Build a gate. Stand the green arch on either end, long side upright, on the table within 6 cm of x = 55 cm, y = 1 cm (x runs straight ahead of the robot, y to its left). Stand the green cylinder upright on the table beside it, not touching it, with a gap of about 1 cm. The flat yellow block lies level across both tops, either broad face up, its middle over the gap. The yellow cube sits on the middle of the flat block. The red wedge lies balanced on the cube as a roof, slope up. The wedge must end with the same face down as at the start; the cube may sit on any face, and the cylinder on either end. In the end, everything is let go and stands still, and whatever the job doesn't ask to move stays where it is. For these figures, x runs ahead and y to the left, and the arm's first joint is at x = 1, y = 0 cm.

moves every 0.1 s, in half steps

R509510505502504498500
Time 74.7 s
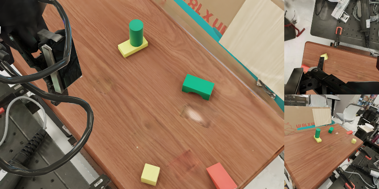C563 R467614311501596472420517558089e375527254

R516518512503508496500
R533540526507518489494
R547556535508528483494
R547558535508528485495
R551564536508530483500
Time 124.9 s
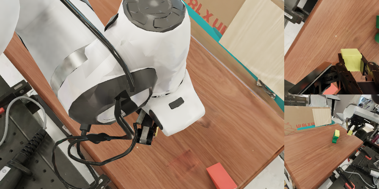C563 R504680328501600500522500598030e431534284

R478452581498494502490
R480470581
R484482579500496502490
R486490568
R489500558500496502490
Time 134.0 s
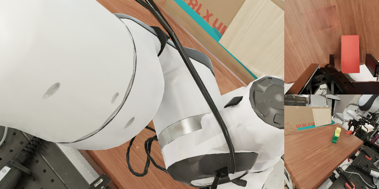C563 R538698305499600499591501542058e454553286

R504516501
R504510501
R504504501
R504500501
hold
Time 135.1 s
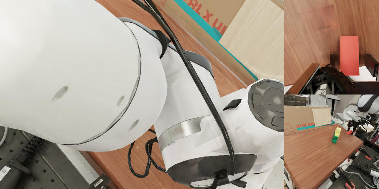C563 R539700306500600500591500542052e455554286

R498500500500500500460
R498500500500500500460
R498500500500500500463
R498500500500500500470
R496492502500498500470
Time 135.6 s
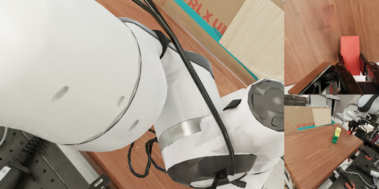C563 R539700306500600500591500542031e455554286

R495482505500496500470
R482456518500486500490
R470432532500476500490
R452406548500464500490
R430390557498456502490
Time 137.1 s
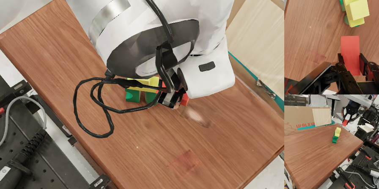C563 R516670338500600503544497590031e433536287

R432486537492466501490
R438486534492468499490
R445484527494470499490
R454484518494476499490
R463486509494480497490
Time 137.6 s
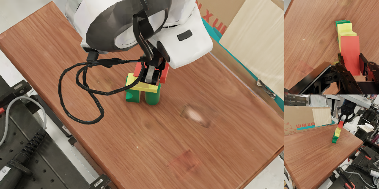C563 R505671349499600503525498597031e430535290

R468490502494484497490
R474492499494486497490
R476492499494488497490
R483490494494490497490
R489496491496492497490
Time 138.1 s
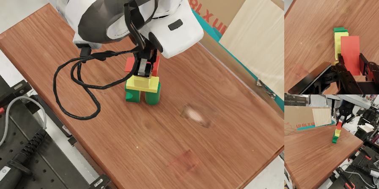C563 R502671352498600502518499598031e429535290

R492502487496494497490
R494504485496496497490
R496506486496498497490
R499506488496498497490
R499504488496498497490
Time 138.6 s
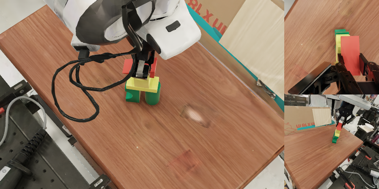C563 R500672352498600501516499599031e429535291

R501504490495498495490
R501502490495498495490
R501500490
R501500490
R501500490
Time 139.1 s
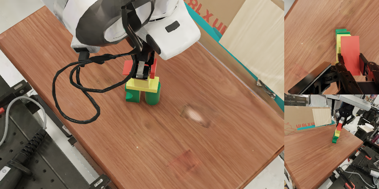C563 R501673351499600501515499599031e429535291

R501498492
R499498494
R500496496
R500496496
R500496496
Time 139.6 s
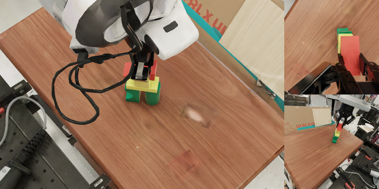C563 R501673351500600499515501599031e429535291

R500496498
R500494498
R498494498
R498496498
hold
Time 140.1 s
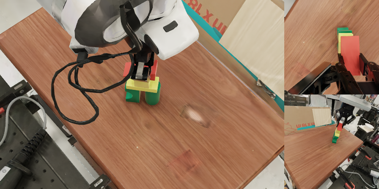C563 R501672351500600499516501599031e429535291

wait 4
R502504502
R504508503500502502490
R504510503
R504512503
R502512504500502502528
R502512504500502502528
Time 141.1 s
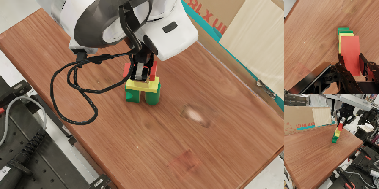C563 R501672350500600499516501599034e428534290

R502504504500500502528
R502494504500500502521
R498466502500500502517
R496440499500500502509
R481414490500500502522
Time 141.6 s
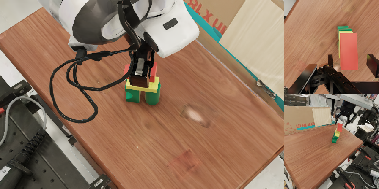C563 R501669350501600499517500599063e426533289

R468398482500500504517
R459410479500500504526
R455430479501496506518
R462460485501496506509
R471484492501494506500
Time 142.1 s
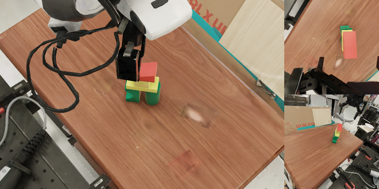C563 R498655347503600499519500598089e416528284

R479498496501494506500
R486504502501494508500
R488504503503496508500
R491502505503496508500
R495500505501496506500
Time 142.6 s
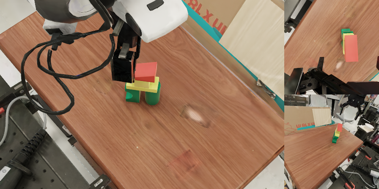C563 R496655347501600500517500598089e414528284

hold
hold
R504498501
R506498501
R506498501
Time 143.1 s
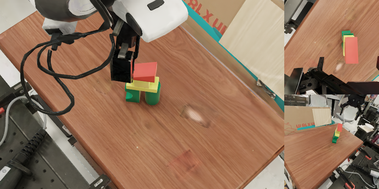C563 R495655346500600499516501599089e414528284

R504500503
R502502504
R502504502
R502504502
R502504502
R502504502
hold
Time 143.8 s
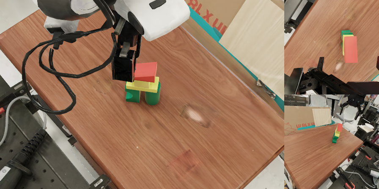C563 R496655347499600499516501599089e415528284

hold
hold
hold
hold
hold
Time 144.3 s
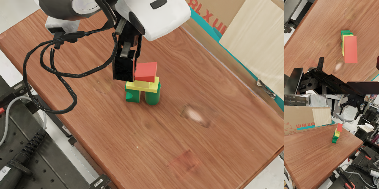C563 R496655347499600499516501599089e415528284

hold
hold
hold
hold
hold
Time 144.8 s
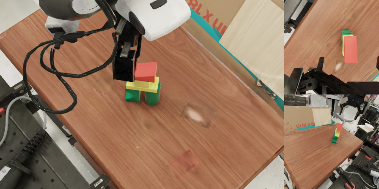C563 R496655347499600499516501599089e415528284

hold
hold
hold
hold
hold
